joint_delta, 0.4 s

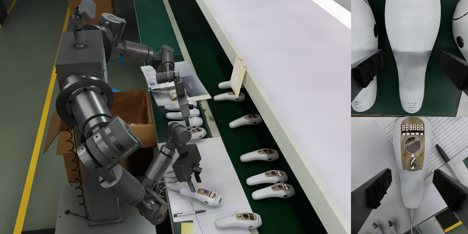R joints 119 -87 -105 -108 -18 128 50, 380 -284 83, 29 -19 -94, -55 -83 0, 59. L joints 25 57 3 -109 -55 91 -96, 433 267 53, 19 1 -98, 0 -100 -1, 75. Camera 103 -1553 1337, 12 82 -56, 99 -14 0

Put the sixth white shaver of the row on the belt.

R463507500530514441521499 L501547423481480564498460
